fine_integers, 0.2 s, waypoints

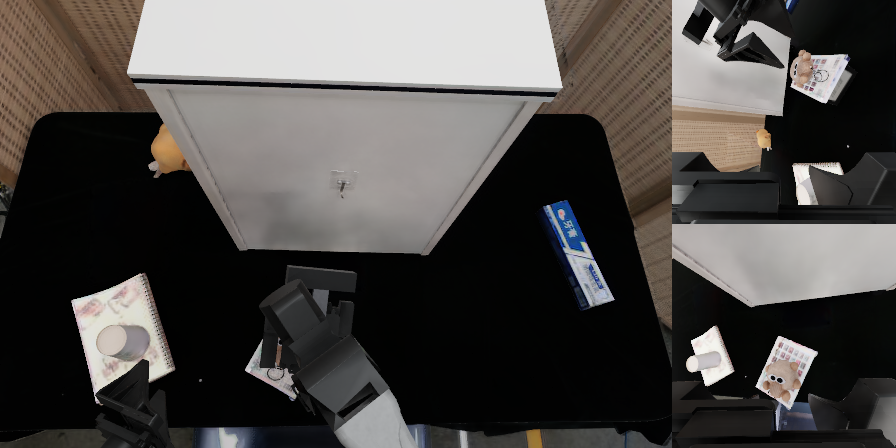R 296 48 200, 34 24 -91, 9 -97 -22, 74. L 223 262 206, 84 -30 -46, -52 -16 -84, 74. Camera 239 -1 906, 36 2 -93, 13 -99 3
29636,4767,19985,-28579,-769,-5245,7400,22296,26166,20620,-16546,16762,-12901,7384

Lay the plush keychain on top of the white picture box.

29069,4606,21459,-28410,-759,-5465,7380,22290,26161,20595,-16564,16773,-12896,7378
